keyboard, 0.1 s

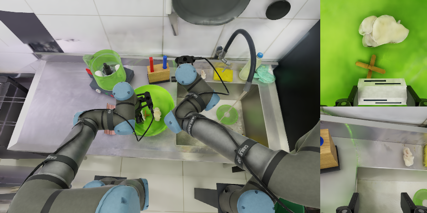R 138 813 502, 16 86 48, 99 -17 -3, 59. L -105 909 336, 14 99 4, 28 0 -96, 65. Camera 1223, 0 92 39, 100 0 0

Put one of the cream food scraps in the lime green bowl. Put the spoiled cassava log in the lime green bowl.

R> d17 f12 w14 i1 e1 L> f3 s1 x40
